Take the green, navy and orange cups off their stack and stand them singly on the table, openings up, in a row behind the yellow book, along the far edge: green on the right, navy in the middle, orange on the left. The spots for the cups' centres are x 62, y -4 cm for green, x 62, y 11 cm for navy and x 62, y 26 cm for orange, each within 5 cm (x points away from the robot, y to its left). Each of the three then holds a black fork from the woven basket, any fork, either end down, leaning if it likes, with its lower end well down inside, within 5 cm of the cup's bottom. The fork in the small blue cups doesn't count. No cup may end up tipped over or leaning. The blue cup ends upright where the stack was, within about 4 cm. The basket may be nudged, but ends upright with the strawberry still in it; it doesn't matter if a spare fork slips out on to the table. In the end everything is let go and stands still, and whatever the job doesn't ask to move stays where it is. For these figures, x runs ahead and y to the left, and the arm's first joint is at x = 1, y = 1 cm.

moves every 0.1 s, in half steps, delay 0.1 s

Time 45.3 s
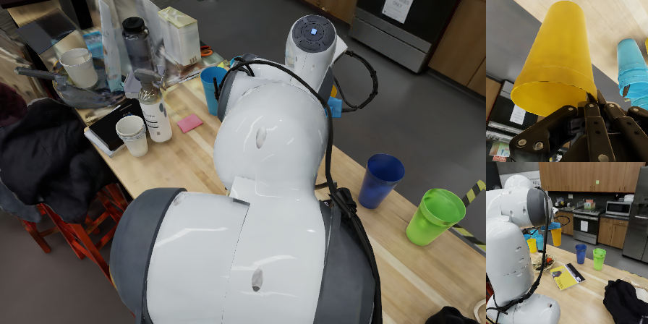C551 R546644422513581557401506515005e502567279

R580614433504516496496
R550612451506512497496
R525592471504506499496
R513572481
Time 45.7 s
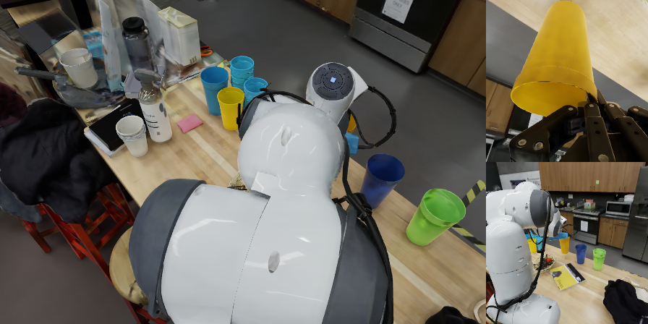C551 R555661415517581556403506522005e505568281

R508548486
R507532487504502496496
R504520487504502496496
R503514486504502496496
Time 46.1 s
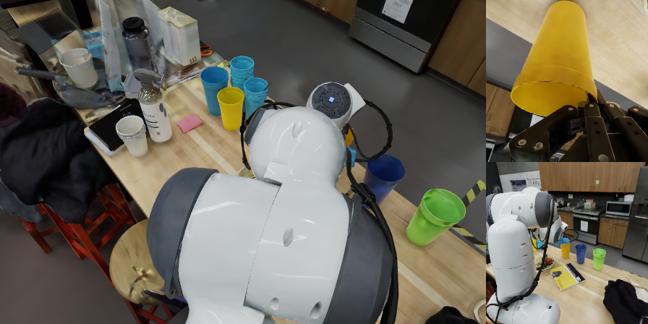C551 R556668415517581556403506522005e507569285

R501508487504500496496
R501506487
R501504487
R501502487
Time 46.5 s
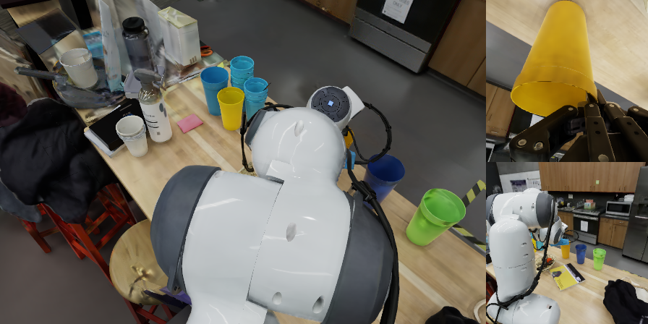C551 R556669415517581556403506522005e508569286

R503502486
R503500486
R503500486
R500500486
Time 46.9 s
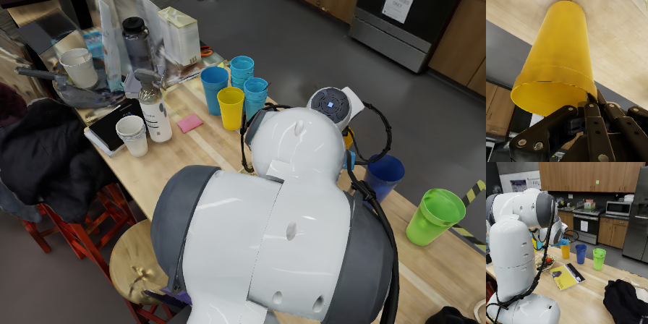C551 R556669415518580557403506522005e508569286

R498500487
R497500489
R498500490
R498500490
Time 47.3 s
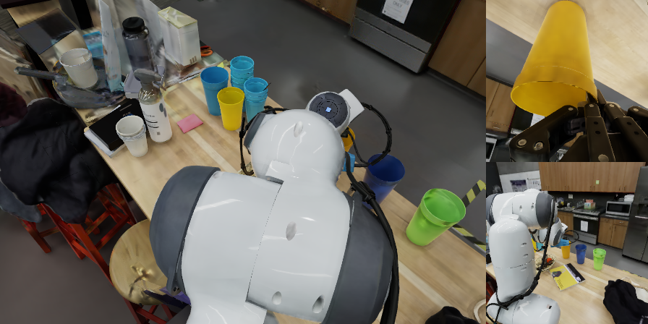C551 R556669414519579558403507522005e507569285

R499500493
hold
hold
hold
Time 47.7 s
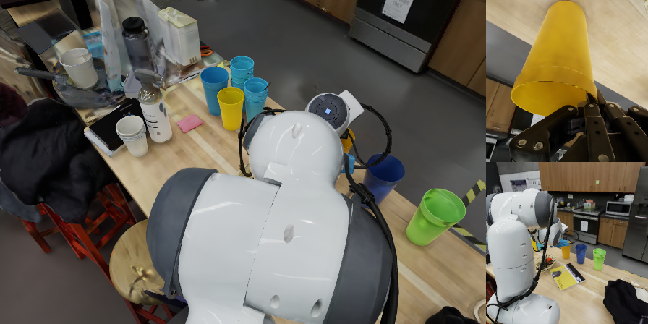C551 R556669413519579558403507523005e507569285

hold
hold
R501500501499500501519
R501500501499500501519
R501498501499500501517
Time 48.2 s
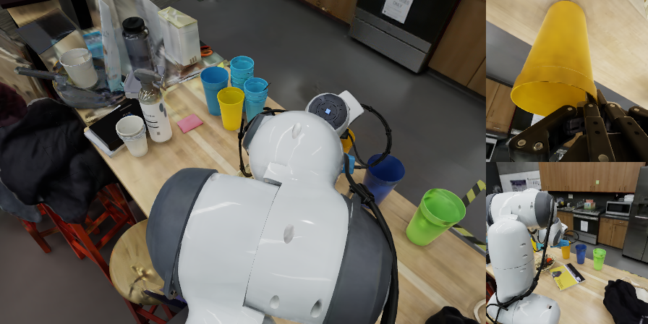C551 R556670413519580557403507523016e507569284

R501496504500500500507
R503476503
R501458501
R501424499
